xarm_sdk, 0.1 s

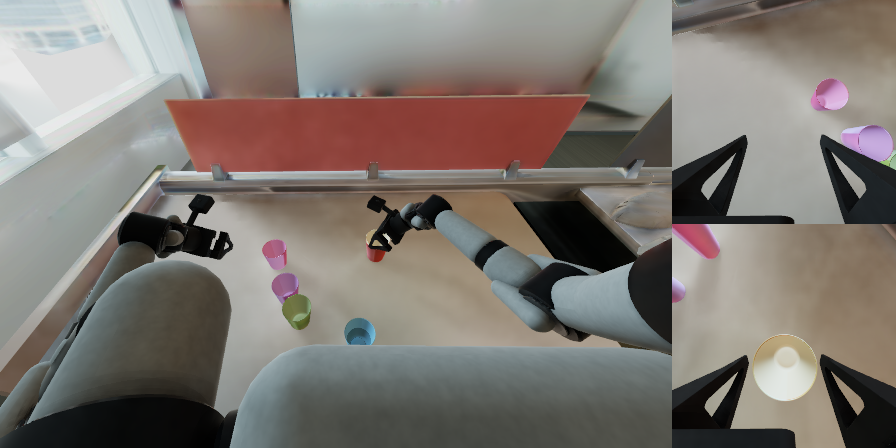R 595 -64 101, 23 51 -83, 87 -50 -6, 88. L 499 394 183, 55 -15 -82, -26 -97 0, 89. Base. Camera 62 59 706, 70 1 -72, 1 -100 -1
right.set_servo_cartesian([595.0, -64.1, 101.1, -175.7, -33.6, 57.8])
right.set_gripper_position(834)
left.set_servo_cartesian([498.8, 393.8, 182.6, 179.9, -35.1, -15.0])
left.set_gripper_position(840)
base.move(0.0, 0.0, 0.0)

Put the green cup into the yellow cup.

right.set_servo_cartesian([592.2, -59.7, 109.8, -175.5, -33.7, 57.9])
right.set_gripper_position(846)
left.set_servo_cartesian([498.9, 393.6, 182.6, 180.0, -35.1, -15.0])
